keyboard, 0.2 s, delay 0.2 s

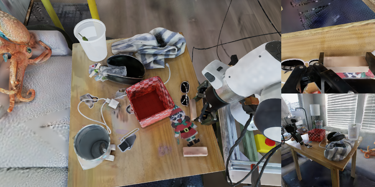R 198 632 254, -27 96 2, -4 1 -100, 74. Camera 649, 0 89 45, 100 0 0

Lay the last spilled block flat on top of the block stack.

> a1 r20 s17 k3 e5 l2 x40
